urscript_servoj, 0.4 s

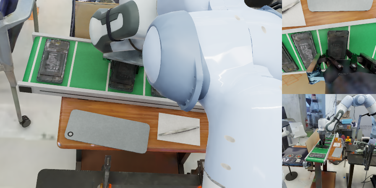R joints 2 42 3 -101 -5 143 20, 655 60 47, 0 0 -100, 22 98 0, 75. Camera 1 200 893, 54 -18 -82, -9 -98 15
servoj([0.0326, 0.7311, 0.0594, -1.7657, -0.0787, 2.5015, 0.3553])
rq_move(37)

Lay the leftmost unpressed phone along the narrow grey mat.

servoj([-0.0074, 0.5737, 0.1199, -1.9350, -0.1204, 2.5059, 0.1071])
rq_move(74)
